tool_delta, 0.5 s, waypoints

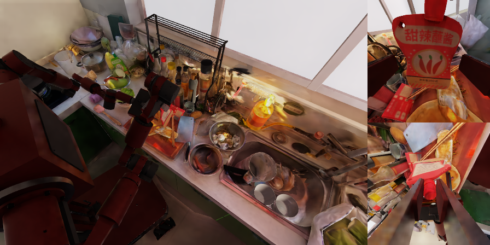R -116 649 522, -4 94 35, -58 26 -77, 17. L -132 724 559, 93 17 -33, -36 24 -90, 92. Camera 910, 0 83 56, 100 0 0

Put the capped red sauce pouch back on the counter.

R500500500500500500483 L500499527500501499499
